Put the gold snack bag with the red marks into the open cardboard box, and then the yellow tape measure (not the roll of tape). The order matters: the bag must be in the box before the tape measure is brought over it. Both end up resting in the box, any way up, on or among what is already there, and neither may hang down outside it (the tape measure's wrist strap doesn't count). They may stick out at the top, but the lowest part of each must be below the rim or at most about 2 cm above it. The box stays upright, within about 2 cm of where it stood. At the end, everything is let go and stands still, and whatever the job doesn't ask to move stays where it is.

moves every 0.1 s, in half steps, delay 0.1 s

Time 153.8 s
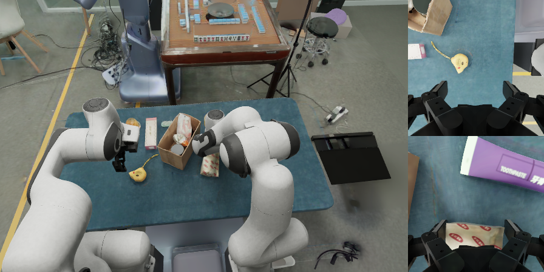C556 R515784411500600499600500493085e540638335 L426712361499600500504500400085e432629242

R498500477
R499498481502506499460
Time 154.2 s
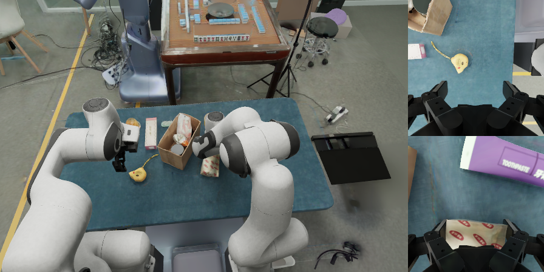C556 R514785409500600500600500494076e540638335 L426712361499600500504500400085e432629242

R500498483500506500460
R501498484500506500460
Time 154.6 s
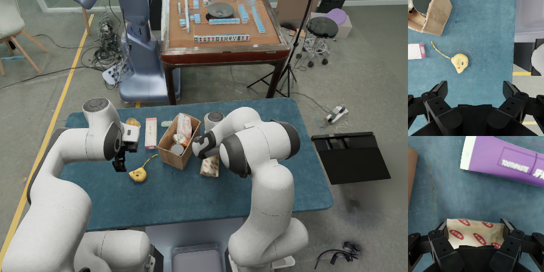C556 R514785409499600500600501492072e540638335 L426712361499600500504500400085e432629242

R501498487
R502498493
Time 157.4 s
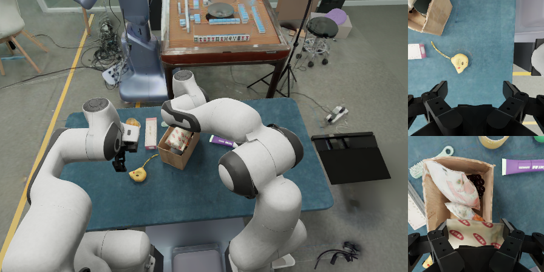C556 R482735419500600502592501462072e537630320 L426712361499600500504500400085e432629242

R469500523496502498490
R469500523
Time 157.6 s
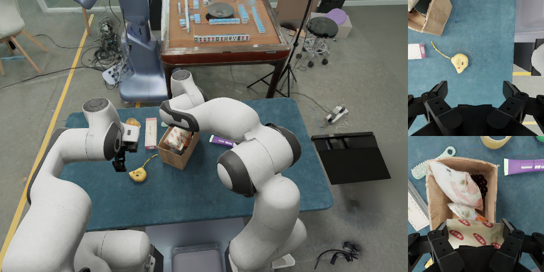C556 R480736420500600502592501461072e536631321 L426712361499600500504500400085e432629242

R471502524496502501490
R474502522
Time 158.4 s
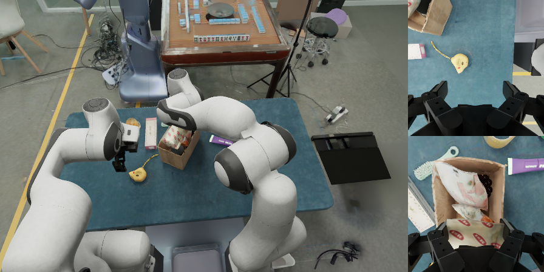C556 R477736421500600501592500460072e535632324 L426712361499600500504500400085e432629242

R491498512
R496500508
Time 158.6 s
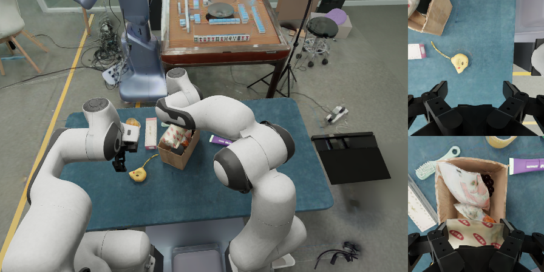C556 R476736422500600500592500460072e534633325 L426712361499600500504500400085e432629242

R501500504
hold
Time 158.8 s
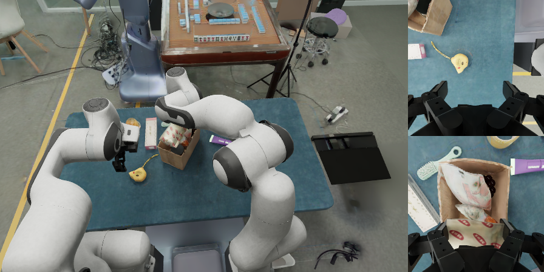C556 R475736423500600500592500460072e534634326 L426712361499600500504500400085e432629242

hold
R502498496
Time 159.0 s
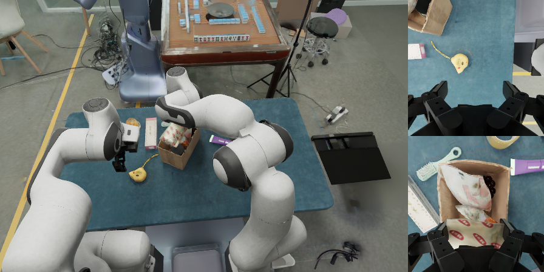C556 R476736423500600500592500460072e534634326 L426712361499600500504500400085e432629242

R501498494
R501498494
R502498496
R502498496
R502498496
R502498496
R502506506500494500490
R502512516500488500490
R502540516500488500490
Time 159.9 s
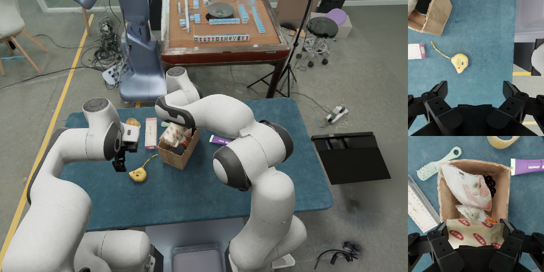C556 R476736423500600500592500460071e534634326 L426712361499600500504500400085e432629242

R502562516500492500490
R498566514500494500490
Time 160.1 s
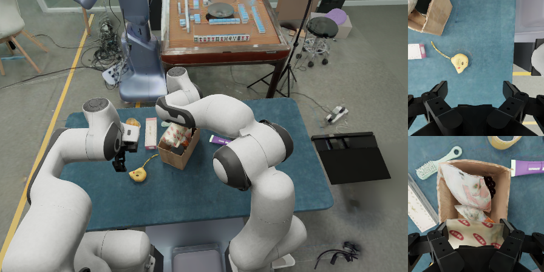C556 R476738423500600499593500462071e534634327 L426712361499600500504500400085e432629242

R496570515
R497562512503494500490
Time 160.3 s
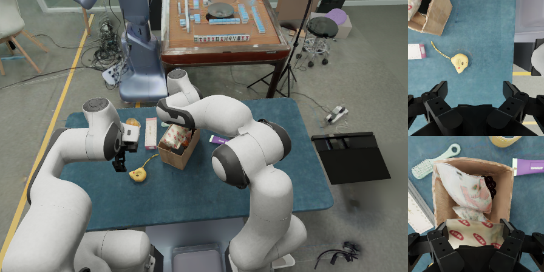C556 R476742423500600498593499462071e533636329 L426712361499600500504500400085e432629242

R498546514506494501490
R499540513506494501490
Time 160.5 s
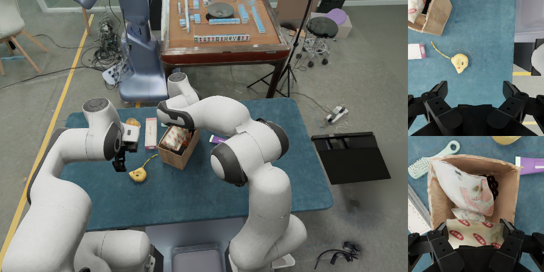C556 R476746424500600497593499462071e533637330 L426712361499600500504500400085e432629242

R499534513506496501490
R501532512506496501490
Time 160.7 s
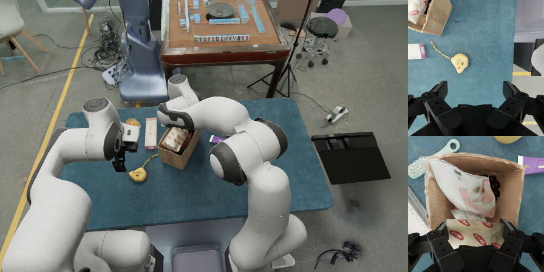C556 R476748424500600497593499463071e532638331 L426712361499600500504500400085e432629242

R501532512504496499490
R501530512504496499490
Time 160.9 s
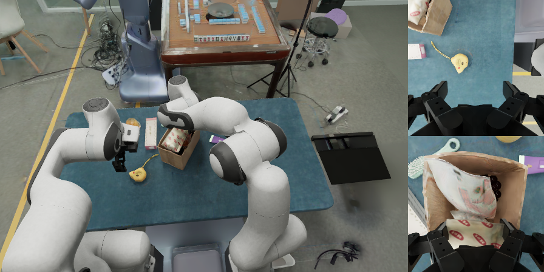C556 R476750424500600497593499462071e532638332 L426712361499600500504500400085e432629242

R501532512506496498490
R501532512507496500490
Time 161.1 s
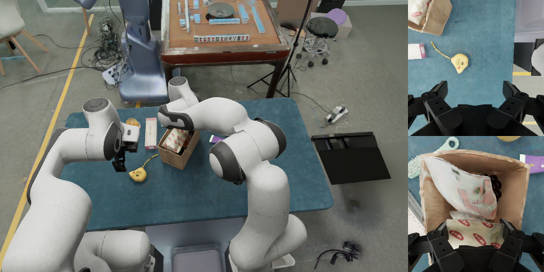C556 R476751424500600497593499463071e532639332 L426712361499600500504500400085e432629242

R501528512507496500490
R500522510506496501514
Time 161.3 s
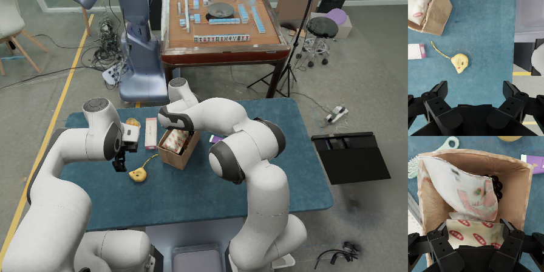C556 R476753424500600497593499463071e532639333 L426712361499600500504500400085e432629242

R501516512504496499514
R501512512504496499514
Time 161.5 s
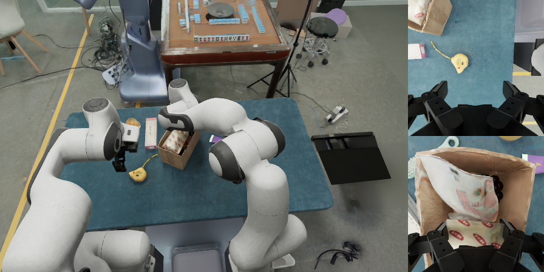C556 R476754424500600497593499463075e532639333 L426712361499600500504500400085e432629242

R501512512504496499507
R501512512504496499500
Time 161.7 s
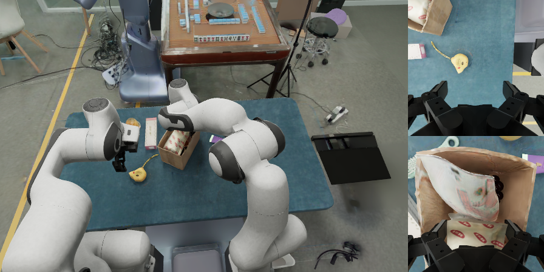C556 R476754424500600498593499463085e532639333 L426712361499600500504500400085e432629242

R502512509
R502510506
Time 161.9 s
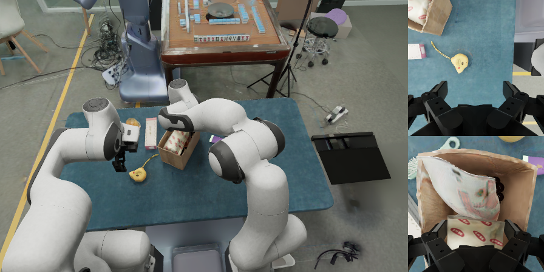C556 R476754424500600499593499463085e532639333 L426712361499600500504500400085e432629242

R501508504
R502504503
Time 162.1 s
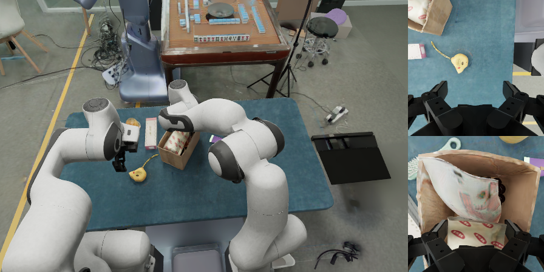C556 R476755425500600499593500464085e531640334 L426712361499600500504500400085e432629242

hold
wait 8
R503482500
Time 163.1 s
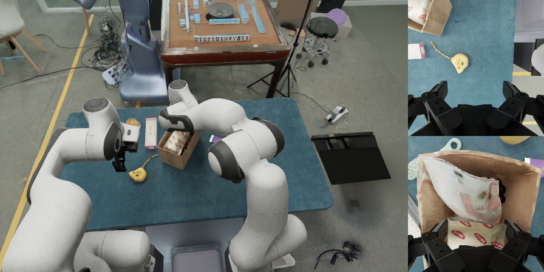C556 R476755425500600499594500465085e531640334 L426712361499600500504500400085e432629242

R503462500
R502432499
R502404499
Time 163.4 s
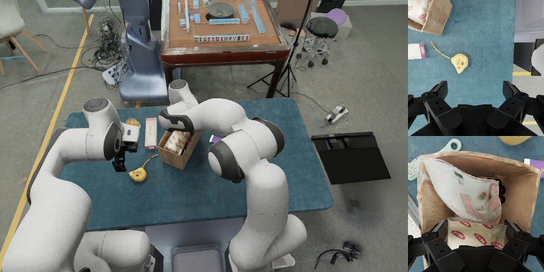C556 R476754426500600500594500465085e532640334 L426712361499600500504500400085e432629242

R498390491
R513382478 L499518506500496500500
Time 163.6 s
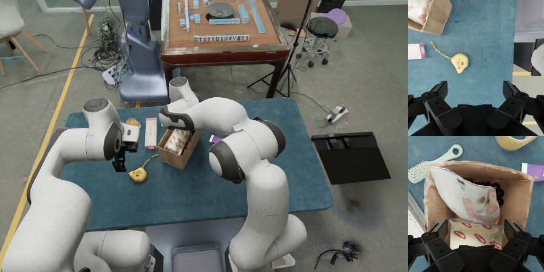C556 R476750427500600501594500465085e532639333 L426712361499600500504500400085e432629242

R530386466 L497534510500490500500
R545390457 L496552515500486500500
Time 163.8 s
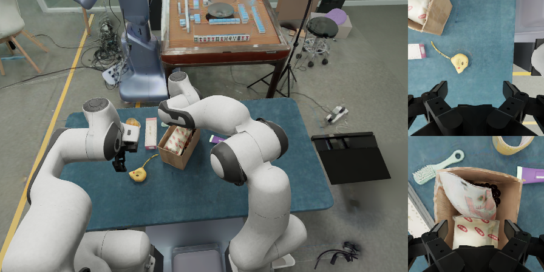C556 R477743428500600502594500465085e533637330 L426712361499600500505500400085e432629243

R539416459 L496548515500488500500
R551432448 L496560518500484500500
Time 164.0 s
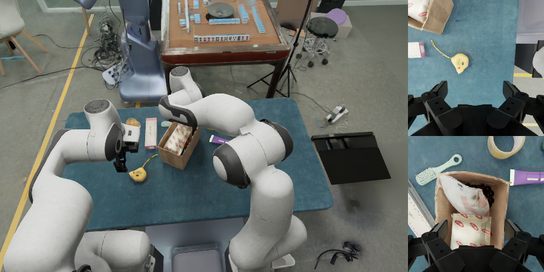C556 R480737427501600502594500465085e535634327 L426715362499600500507500400085e432628244

R559442439494502502500 L494570522502480499500
R572446430494502502500 L492584526502476499500
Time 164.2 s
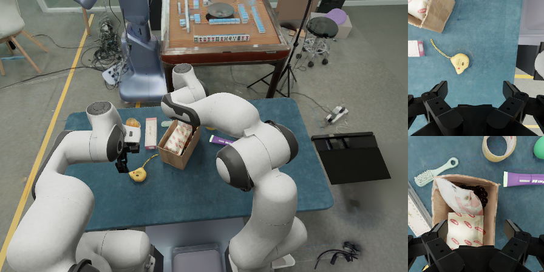C556 R484733427501600502594499465085e537632325 L425719363499600499510500401085e432627247

R559450435495502504500 L494572522500478500500
R563450431494502505500 L497574522500478500500
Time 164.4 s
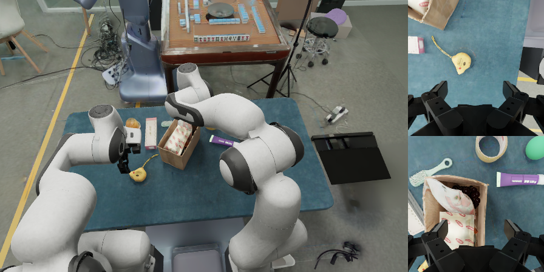C556 R489731425502600502594499465085e539630322 L425724364499600500515500401085e432626250

R567452426494502505500 L497576527502476499500
R576454424494502505500 L497584530502474499500
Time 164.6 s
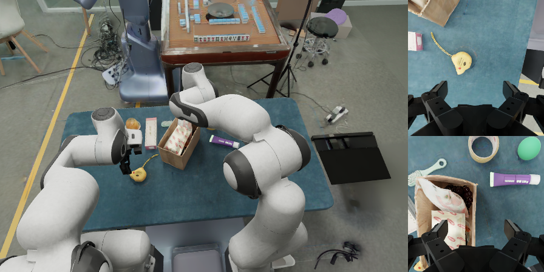C556 R494729423502600502594499466085e541628318 L424729366499600500520500402085e432624254

R561460431495502504500 L497570522500478497500
R562460429495502504500 L497574522499478498500
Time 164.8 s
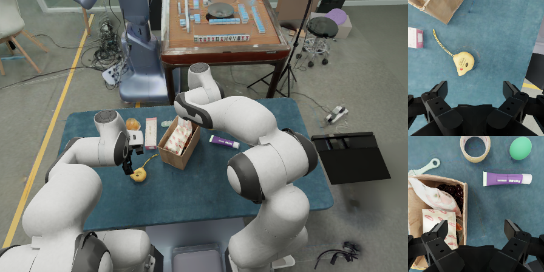C556 R500728420502600502594499466085e543626314 L424734368499600500525500403085e432623258

R564462428495502504500 L495576526500476497500
R572462425496502505500 L495584531500474497500
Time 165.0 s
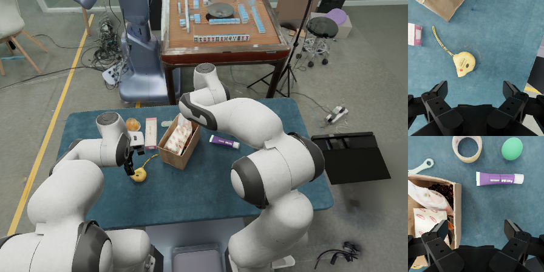C556 R506726418502600502594499466085e545625311 L424739369499600500530500405085e432622263

R557466433496502505500 L498572524500480497500
R561466431496502505500 L498576524499480498500
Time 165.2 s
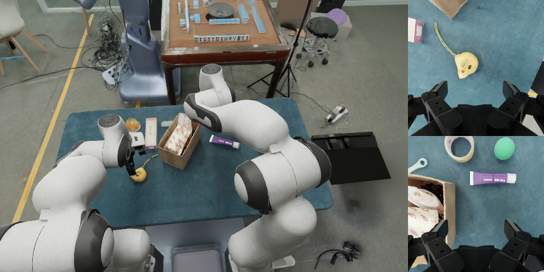C556 R511725416502600502594498466085e547624307 L423744371499600500535500406085e432621269

R562468429496502505500 L497580527499476498500
R570470426496502505500 L497586530502474499500
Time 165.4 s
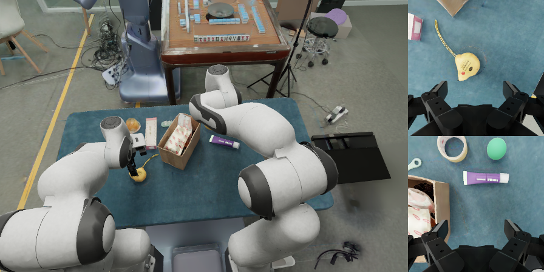C556 R517724413502600502594498466085e549623303 L423749372499600500539500408085e431621274

R556472434496502505500 L496572525502478499500
R557472433496502505500 L497568522499482498500
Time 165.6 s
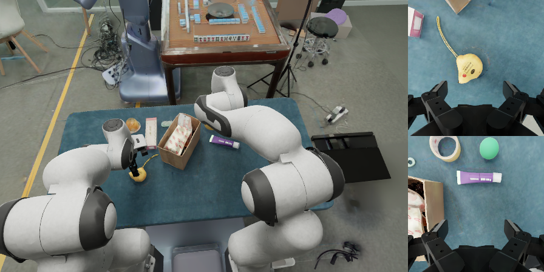C556 R523723411502600501594498466085e550622300 L423754374499600500544500410085e431621280

R561472431496502505500 L495564521499482498500
R565474430496502505500 L495560524500482500500
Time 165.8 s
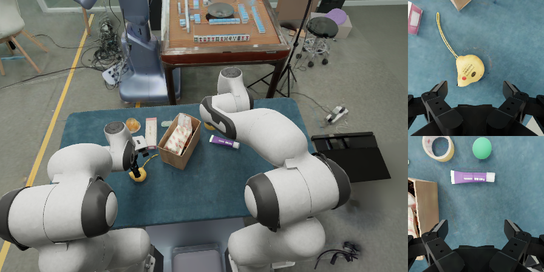C556 R528722408502600501594498466085e552621296 L422759374500600500548500412085e430621286

R554474435496502505500 L497550522500484500500
R548476440496502505500 L497542520500488500500
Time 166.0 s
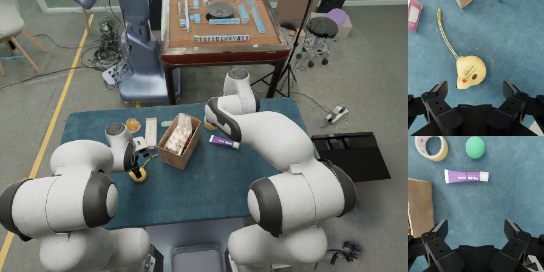C556 R534722406502600501594499465085e553621293 L422763375500600500552500414085e429621290

R539478444 L497532517500492500500
R531480447 L496524515501494502500
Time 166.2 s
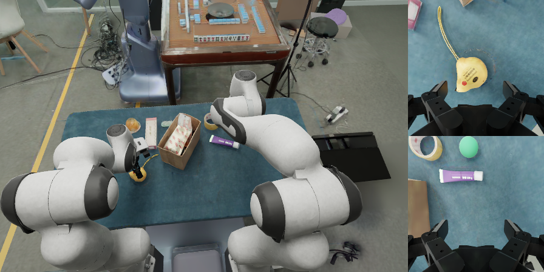C556 R538721403501600501594499465085e554621290 L422766376500600499554499416085e429622293

R526480451 L497520512501494502500
R520480456 L495516511
